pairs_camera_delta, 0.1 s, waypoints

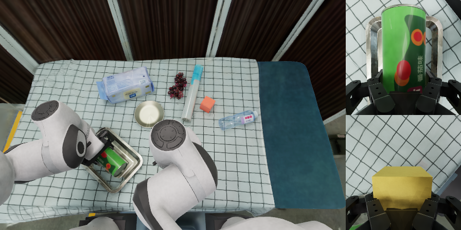R -7 171 684, 1 41 91, 56 76 -34, 60. L -267 152 766, 14 50 85, -64 70 -31, 64. Camera 845, -1 -41 -91

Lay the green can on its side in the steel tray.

R: position x=+0 y=+0 z=+0 rotation rx=+0.1 ry=-0.1 rz=+0.1 grip=-40 | L: position x=-2 y=+0 z=+4 rotation rx=-0.5 ry=-0.3 rz=-0.2 grip=-40
